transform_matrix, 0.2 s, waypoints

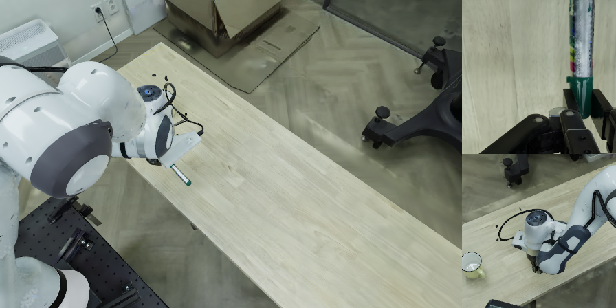R 472 106 90, -1 2 -100, -100 6 1, 18. Camera 196 -411 1038, 39 34 -86, 65 -76 0
matrix: -0.061 -0.998 -0.005 0.472 -0.998 0.061 0.018 0.106 -0.018 0.006 -1.000 0.090; gripper: 0.018

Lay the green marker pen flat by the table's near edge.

matrix: -0.028 -1.000 -0.007 0.444 -0.994 0.029 -0.101 0.069 0.101 0.004 -0.995 0.065; gripper: 0.000
